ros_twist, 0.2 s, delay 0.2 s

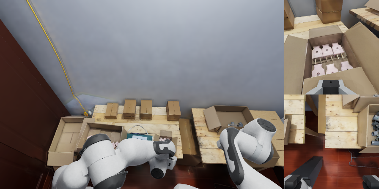R 259 -535 331, 0 2 -100, 3 -100 -2, 78. L 307 -185 67, 66 -22 -72, -32 -95 -1, 0. Camera -41 -50 1140, 63 3 -77, 5 -100 0

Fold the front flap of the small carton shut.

right_twist: {linear: {x: 0.000, y: 0.000, z: 0.000}, angular: {x: 0.00, y: 0.00, z: 0.00}}
right_gripper: {position: 0.078}
left_twist: {linear: {x: -0.002, y: 0.001, z: 0.011}, angular: {x: 0.00, y: 0.00, z: 0.00}}
left_gripper: {position: 0.000}
